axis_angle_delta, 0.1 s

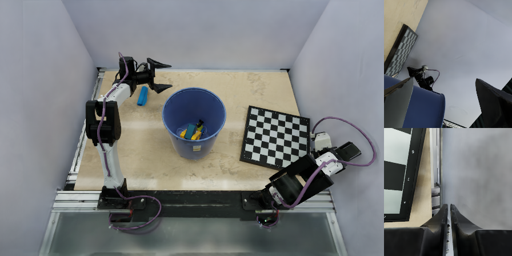R 141 -568 67, 41 -37 -83, 5 -90 43, 5. L 517 117 213, 41 -88 -23, 48 0 88, 86. Camera -157 16 958, 48 -1 -88, 0 -100 1

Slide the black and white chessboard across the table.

right position: 0.1 0.8 -0.7; rotation: 0.49 -0.38 0.79 1.9; gripper: 0.4
left position: 0.0 0.0 0.0; rotation: 0.05 0.99 0.12 0.1
